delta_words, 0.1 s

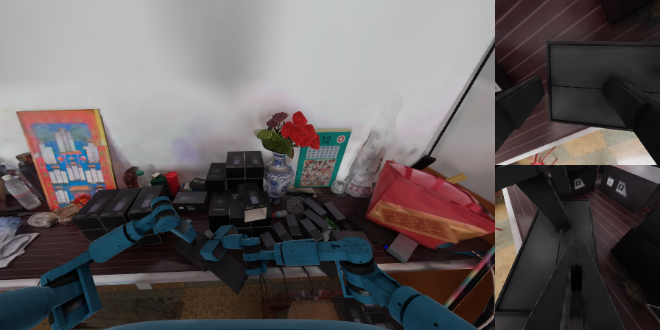R -192 692 456, -68 61 40, 51 0 86, 1. L -286 694 482, 2 97 25, 88 10 -46, 72. Base. Camera 776, 0 53 85, 100 0 0

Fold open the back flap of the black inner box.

R down 1 near 1 tipaway 0 open 1 L left 2 up 1 near 3 tipnear 2 tipleft 1 open 1 B500500500
